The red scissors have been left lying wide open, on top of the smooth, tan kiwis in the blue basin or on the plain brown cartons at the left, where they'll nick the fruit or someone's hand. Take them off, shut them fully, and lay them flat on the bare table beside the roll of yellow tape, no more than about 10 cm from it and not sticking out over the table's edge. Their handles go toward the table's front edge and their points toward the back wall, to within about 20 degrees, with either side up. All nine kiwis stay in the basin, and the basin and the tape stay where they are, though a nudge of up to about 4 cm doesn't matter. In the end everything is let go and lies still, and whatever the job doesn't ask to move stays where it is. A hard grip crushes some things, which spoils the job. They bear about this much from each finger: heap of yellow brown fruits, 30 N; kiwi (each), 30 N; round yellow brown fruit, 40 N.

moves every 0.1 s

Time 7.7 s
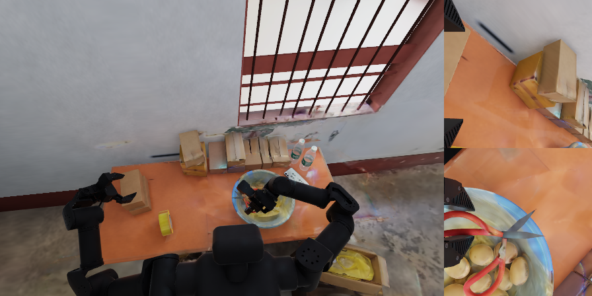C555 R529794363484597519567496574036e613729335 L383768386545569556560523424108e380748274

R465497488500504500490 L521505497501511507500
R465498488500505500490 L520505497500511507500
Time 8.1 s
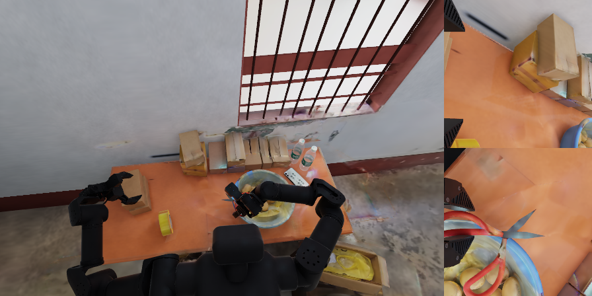C555 R515794358485597519572498569036e603729341 L390770385546573550547528416108e379747274

R481498494501502499490 L513504498501507504500
R472498493501505499490 L517506497501510506500
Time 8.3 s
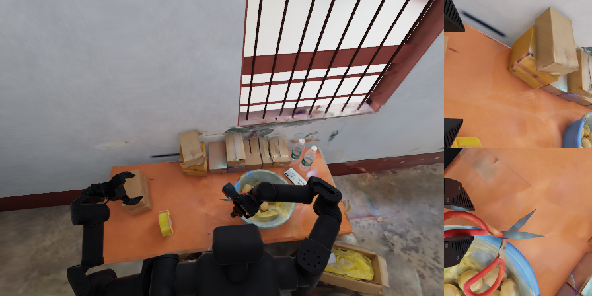C555 R511793357486597521574496567036e600729344 L393771384546574548541530414108e379746275

R464499486499504501490 L519507496501511507500
R479500491e483486512 L511503498500506504500
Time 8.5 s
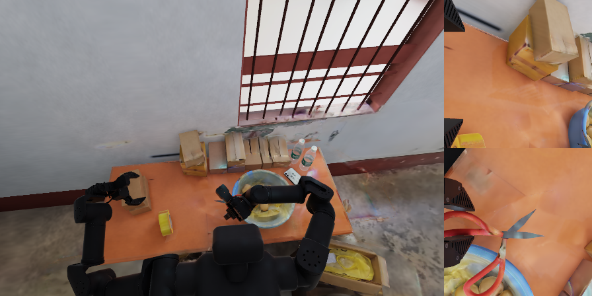C555 R504793355485597520576498565036e594729347 L396772384546576546534532412108e379746275

R480500492499503500490e482481513 L512505498500506504500
R474497494501505499490 L516507497501510506500
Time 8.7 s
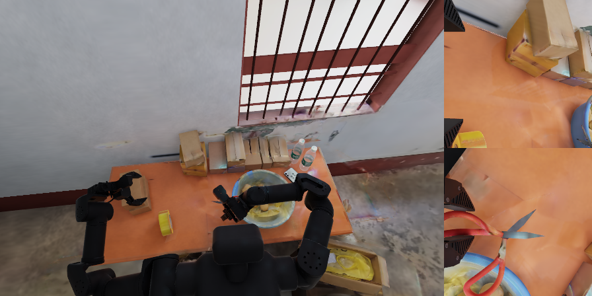C555 R500792353486597520578498562036e590726349 L399774383546578543528533410108e379745275

R466498489500505500490 L520509496501512507500
R480499493 L511505498500506504500
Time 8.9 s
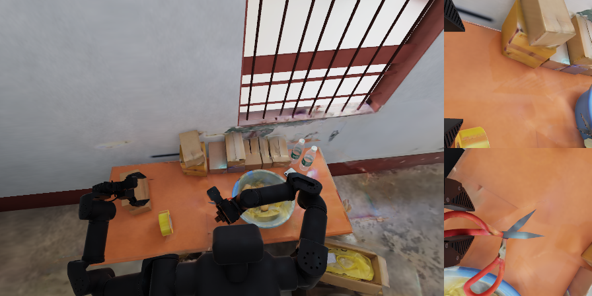C555 R494792351487597521580498560036e584726351 L402775382546579540520535408108e378744276

R480505492500503500490e478487508 L514506497501507505500
R473511492500506500490e469487510 L519510496502512508500
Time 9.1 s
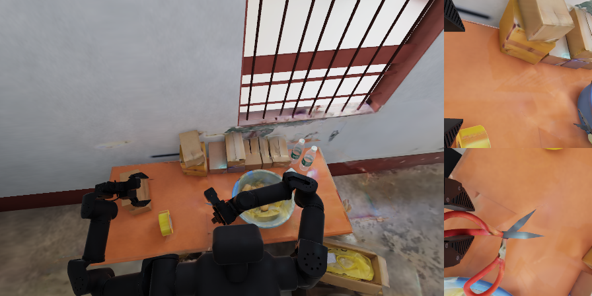C555 R489793350487597521583499557036e579725352 L405777382544581538513536408108e378743276

R477509493501504499490 L519509496501511506500
R486519496500504500490 L517508496500510506500
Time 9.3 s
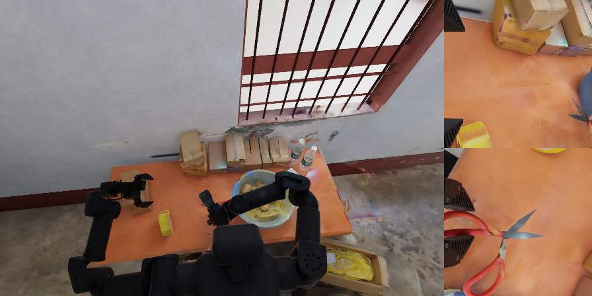C555 R485795349487597522584499554036e574724353 L409779381544583535505537407108e378742277

R489530497500505500490e484505501 L519509496501511507500
R492532494499505499490e484502501 L519508496501511507500
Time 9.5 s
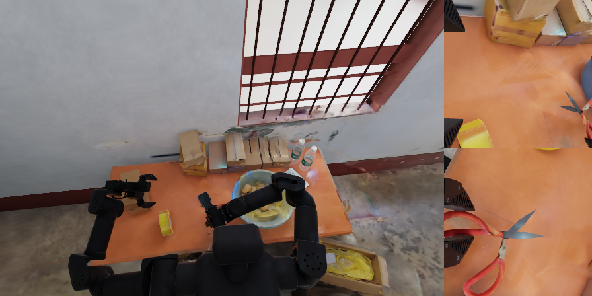C555 R482802348488597522586500551036e571726353 L412781380542585532496537407108e377741279

R495531497500504499490 L518509496501510506500
R495534499500505500490 L518508496501511506500
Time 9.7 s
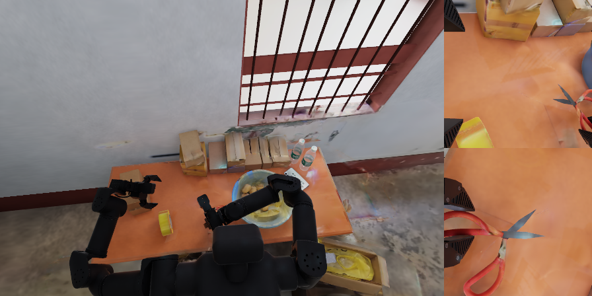C555 R481808348488597523588499548036e568728353 L416783379540587530487538408108e377741280

R497536496499505500490 L518509496501511506500
R498523496 L512505498501507504500
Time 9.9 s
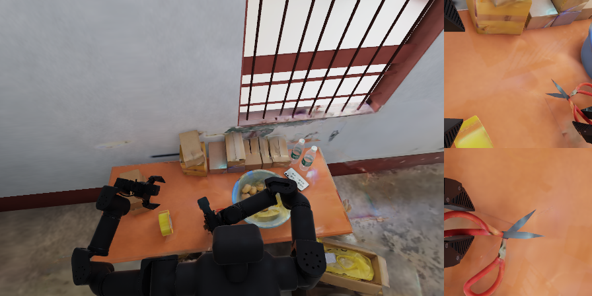C555 R480814347489597522589500545036e566732352 L419784379539588528479537410108e378741282

R499519497499502499490e492503499 L511504498500506503500
R498519500e492503499 L511504498500506504500
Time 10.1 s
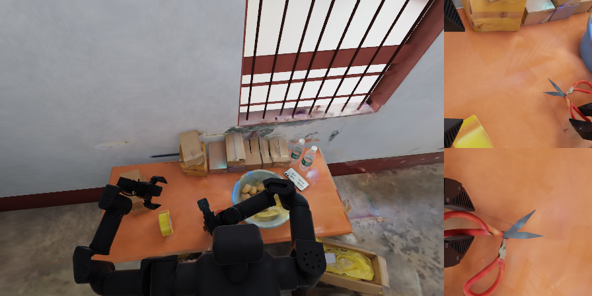C555 R479818347489597522590500544036e565733352 L421785378537589526475537410108e378742283

R500519500500502499490 L512504498501506504500
R500516500 L510504498501505503500
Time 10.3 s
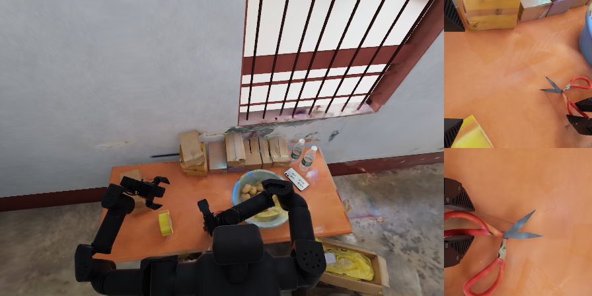C555 R479822347490597522590500543036e564734352 L423786378536590525470536412108e379742284

R499513498 L508503498500504502500
R499511499 L507502498500504501500
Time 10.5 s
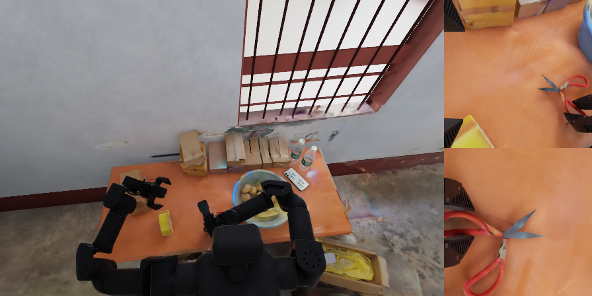C555 R479823347490597522590500543036e563735351 L424787378535590524468536412108e379743285

R500506499 L505501499
R501505500500501500490 L503501500500502501500
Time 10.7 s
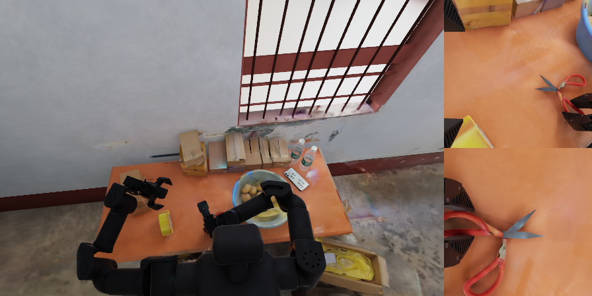C555 R479825346490597522591500542036e563736351 L425787378535590524466536413108e379743285

R500506500 L503501500500502502500e499496502
R501507500 L504502500e498495501
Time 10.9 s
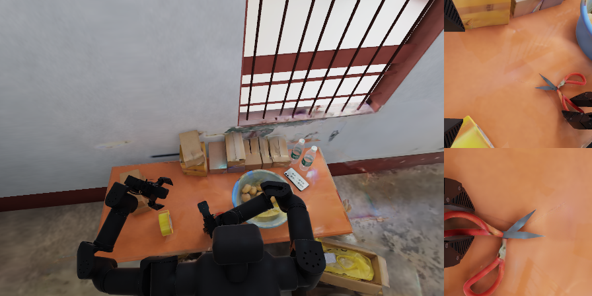C555 R479826347490597522591500542036e563736351 L425788378535591523465536413108e379743286

R500507499 L504502499501502501500
R500507500 L504502498501503501500
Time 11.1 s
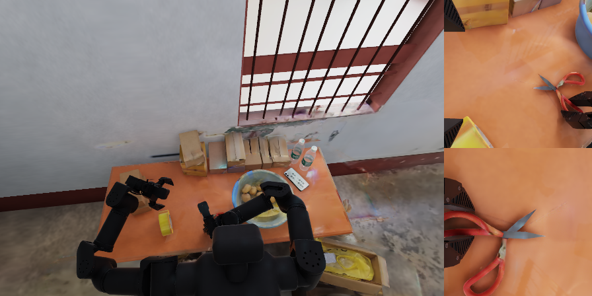C555 R479827346490597522591500542036e563737351 L426788377535591523463536414108e379742286

R500505500 L502501499
R501502500
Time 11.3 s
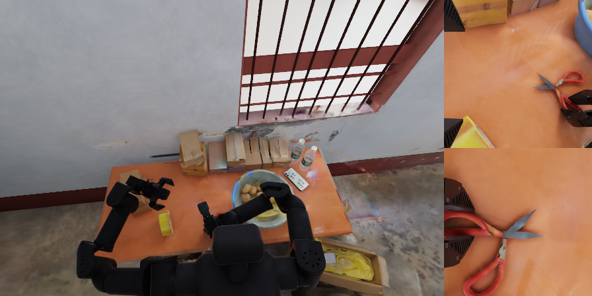C555 R479828347490597522591500542036e563737351 L426788377534591523462536415108e379742286

hold
hold
hold
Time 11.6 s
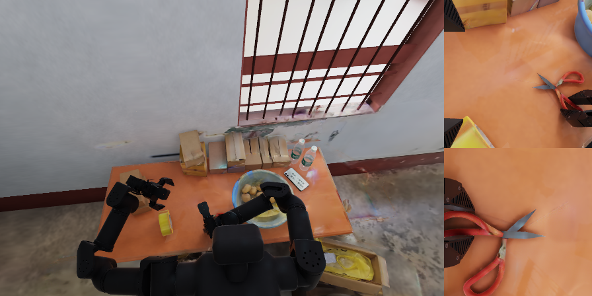C555 R479828346490597522591500542036e563737350 L427788377534591523462536415108e379742286

R501501500500501500515
R500500500500501500515
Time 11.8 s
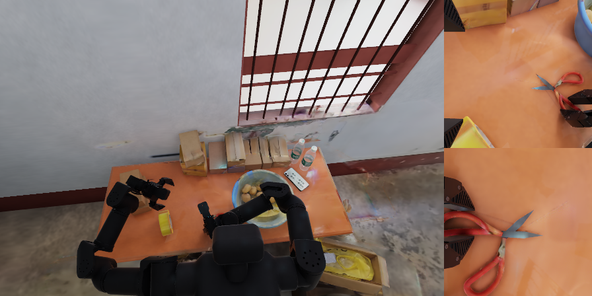C555 R479828347490597522591500541041e563737350 L427788377534591523462536415108e379742286

R501500500500500500512
R500500500500500500505
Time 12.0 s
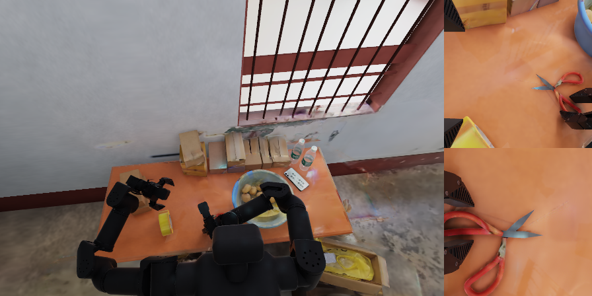C555 R479828346490597522591500541049e563737350 L427788377534591523462536415108e379742286

hold
hold
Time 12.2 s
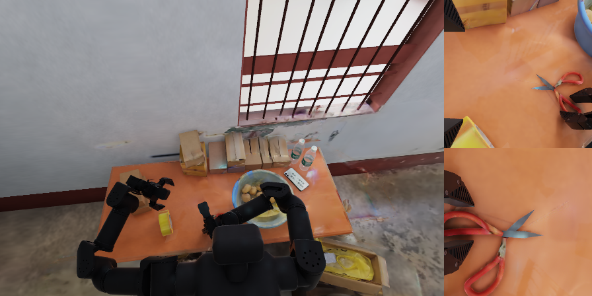C555 R479828346490597522591500541049e563737350 L427788377534591523462536415108e379742286

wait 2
R500496500500500500506
R500492500500500500506
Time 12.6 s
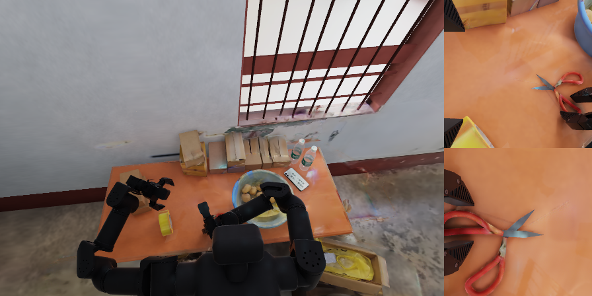C555 R479827346490597522591500541052e563737351 L427788377534591523462536415108e379742286

R501481501501499501507
R503472501
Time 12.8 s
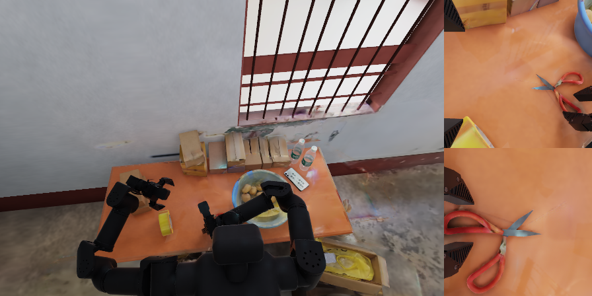C555 R480823346490597522591500542056e564735351 L427788377534591523462536415108e379742286

R508466502504497502500 L504502499499501501500
R511465503506496503500 L508505498499501502500
